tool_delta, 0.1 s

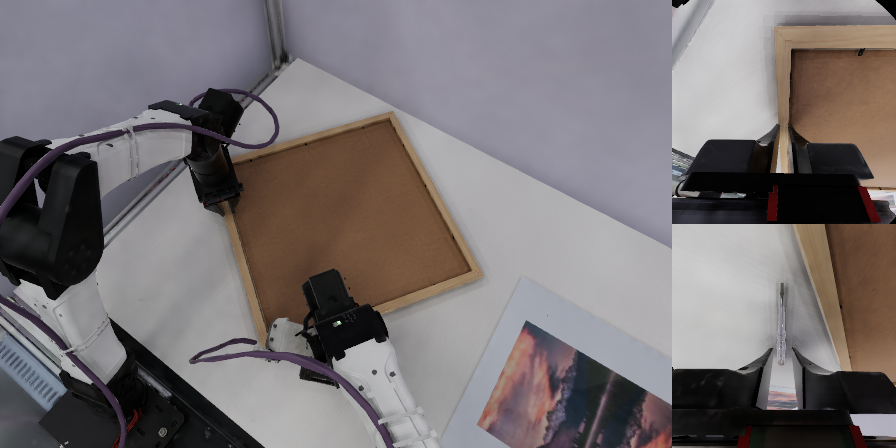R 31 735 110, -11 99 4, 19 -2 98, 31. L -213 731 409, -9 98 18, 94 2 35, 15. Camera 756, 0 89 45, 100 0 0

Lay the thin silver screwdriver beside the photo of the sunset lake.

R498500513502499503501 L491497508500495498485
